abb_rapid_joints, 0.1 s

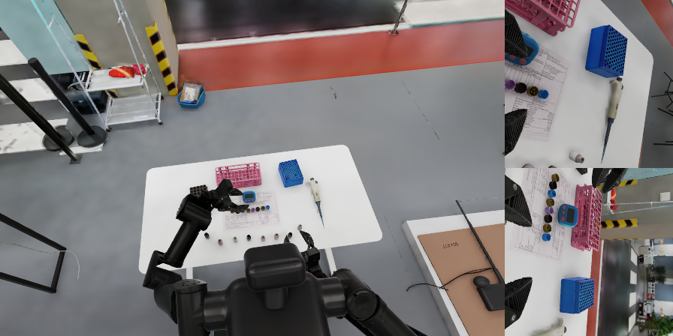R joints 49 -39 17 -145 -15 7 -29, 310 -143 154, 93 20 -31, 21 -98 0, 60. L joints -29 34 -28 -112 8 54 -56, 497 55 158, 26 -72 -64, -94 -34 0, 60. Camera -100 46 1366, 54 -3 -84, -10 -99 -3
T_ROB_R: MoveAbsJ [49.1,-39.4,17.3,-144.7,-15.5,7.2,-28.9], vmax, fine, tool0;
T_ROB_R: g_MoveTo 59.9;
T_ROB_L: MoveAbsJ [-29.5,33.9,-27.7,-111.6,8.1,53.7,-55.7], vmax, fine, tool0;
T_ROB_L: g_MoveTo 60.0;

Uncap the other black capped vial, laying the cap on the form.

T_ROB_R: MoveAbsJ [49.2,-39.4,17.2,-144.8,-15.5,7.2,-28.9], vmax, fine, tool0;
T_ROB_R: g_MoveTo 60.5;
T_ROB_L: MoveAbsJ [-29.6,34.1,-27.5,-111.6,8.2,53.9,-55.7], vmax, fine, tool0;
T_ROB_L: g_MoveTo 59.8;
